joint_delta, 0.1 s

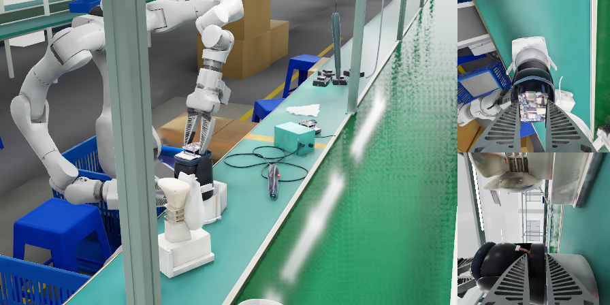R joints -137 3 19 -106 85 -25 45, 343 -265 106, 98 17 8, 9 -2 -100, 31. L joints -18 8 95 -95 116 -57 40, 379 -209 246, -9 -37 -93, 96 -29 2, 50. Camera 1085 -1673 888, -35 86 -38, 93 38 0

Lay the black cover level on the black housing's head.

R500500500500500500500469 L500500500500500500500494
